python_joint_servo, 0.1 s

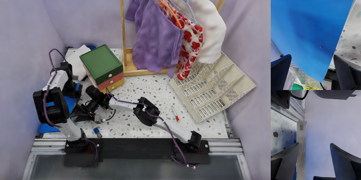R joints 65 162 135 3 -78 -107, 127 354 102, -81 59 -8, 1 14 99, 65. L joints 13 97 68 -60 -14 13, 251 414 82, -4 24 -97, 1 -97 -24, 87. Camera -167 11 968, 49 0 -87, 0 -100 0
right.servo_j([1.133, 2.828, 2.350, 0.055, -1.358, -1.862])
right.gripper.move(0.065)
left.servo_j([0.227, 1.699, 1.195, -1.044, -0.248, 0.219])
left.gripper.move(0.087)

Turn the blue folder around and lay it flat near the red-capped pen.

right.servo_j([1.143, 2.831, 2.346, -0.052, -1.383, -1.857])
right.gripper.move(0.066)
left.servo_j([0.241, 1.694, 1.208, -1.052, -0.309, 0.236])
